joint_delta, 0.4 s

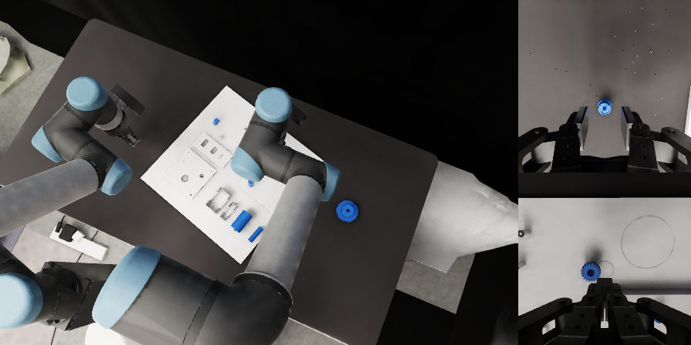R joints -181 -65 102 -127 -90 16, 594 -131 78, 0 0 -100, -29 -96 0, 1. L joints -195 -78 126 -138 -90 2, 471 259 53, 0 0 -100, -30 -96 0, 30. Camera 269 -231 1130, 22 9 -97, 39 -92 0

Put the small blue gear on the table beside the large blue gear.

R505493525453492505540 L500500500500500500501
